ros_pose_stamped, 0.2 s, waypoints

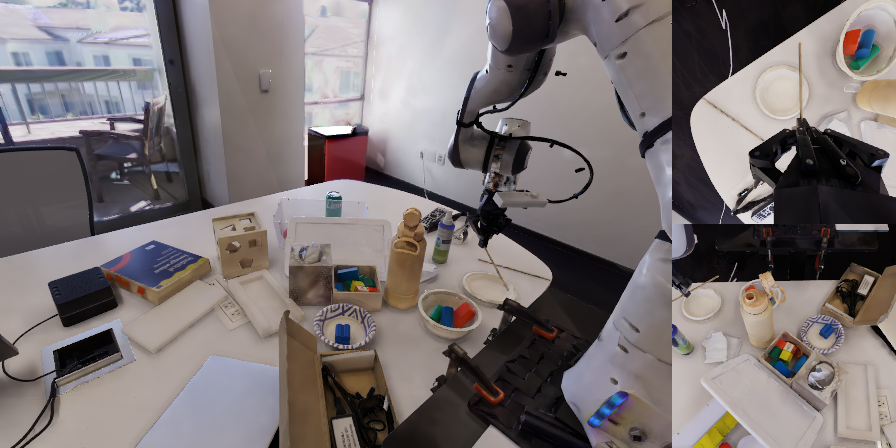R 396 -367 142, -6 8 -99, 49 87 5, 4. Camera 36 535 641, 66 -59 -46, -66 -75 4
pose: {position: {x: 0.3963, y: -0.3671, z: 0.1417}, orientation: {x: -0.251, y: -0.967, z: -0.034, w: 0.038}}
gripper: {position: 0.0041}

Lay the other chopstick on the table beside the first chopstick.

pose: {position: {x: 0.3936, y: -0.3977, z: 0.1257}, orientation: {x: -0.137, y: -0.987, z: -0.008, w: 0.084}}
gripper: {position: 0.0000}
